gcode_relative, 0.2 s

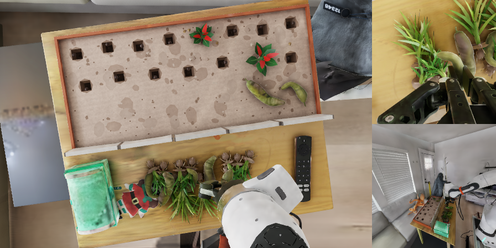R 430 -14 82, -1 0 -100, 14 99 0, 13. Camera 602 102 777, -6 -5 -100, 0 -100 5

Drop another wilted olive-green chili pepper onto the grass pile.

G91 G1 X-0.2 Y-0.3 Z-8.5 A-0.2 B-0.1 C0.9 S0.0
